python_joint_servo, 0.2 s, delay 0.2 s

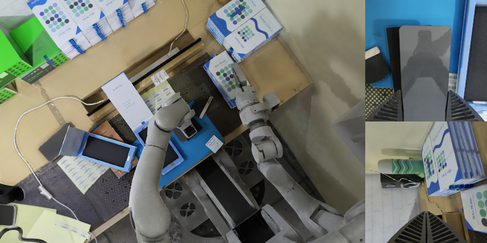R joints -102 3 -15 -128 70 28 -45, 571 -272 180, 88 -32 -35, -32 12 -94, 0. L joints -4 11 110 -61 13 -33 -63, 567 2 57, 12 1 -99, -5 100 0, 69. Camera 393 86 1403, 10 -7 -99, -57 -82 0
right.servo_j([-1.782, 0.054, -0.266, -2.239, 1.226, 0.491, -0.779])
right.gripper.move(0.000)
left.servo_j([-0.075, 0.194, 1.917, -1.071, 0.225, -0.573, -1.099])
left.gripper.move(0.069)

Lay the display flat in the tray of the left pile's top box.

left.servo_j([-0.162, 0.347, 2.004, -1.285, 0.158, -0.396, -1.094])
left.gripper.move(0.066)
